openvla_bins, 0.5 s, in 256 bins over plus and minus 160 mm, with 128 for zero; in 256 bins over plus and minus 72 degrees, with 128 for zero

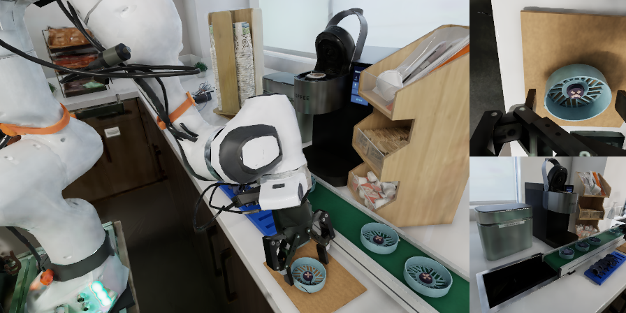R 141 224 537, 25 95 17, 87 -30 38, 80. Camera 488, -10 -87 -48

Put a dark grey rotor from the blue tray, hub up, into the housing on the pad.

109 78 147 126 129 127 240
